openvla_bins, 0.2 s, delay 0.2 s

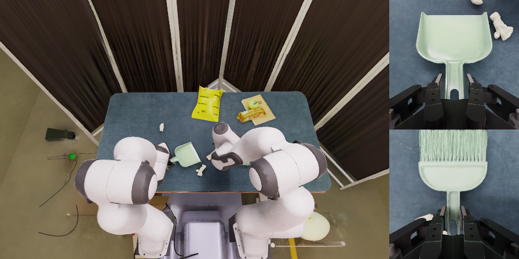R 174 144 1268, 17 46 87, 7 88 -47, 20. L -133 179 1247, 44 24 87, 43 79 -44, 35. Camera 1247, -1 -47 -88

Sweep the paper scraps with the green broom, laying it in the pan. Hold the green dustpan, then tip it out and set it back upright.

119 128 114 128 105 144 0 124 128 122 127 130 145 0
